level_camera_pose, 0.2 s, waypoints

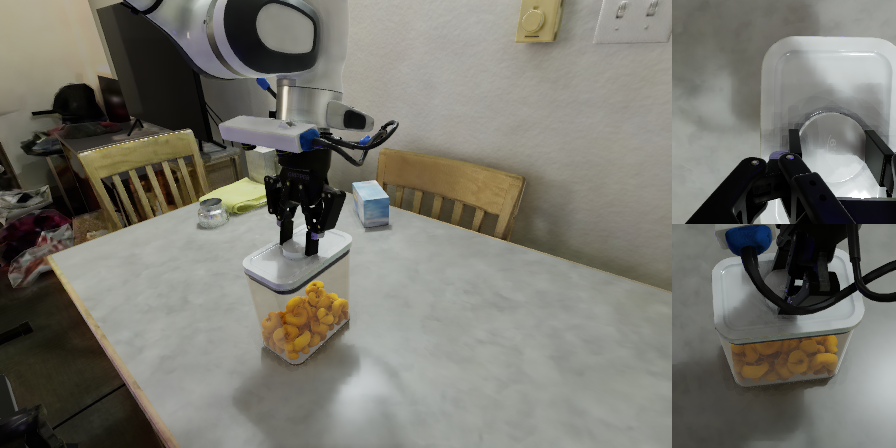R -73 274 467, -16 97 -20, -78 0 62, 49. Camera 451, -3 46 89, 100 6 0
R482569367484597480422500562049

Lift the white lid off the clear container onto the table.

R480559368484597480422500563040
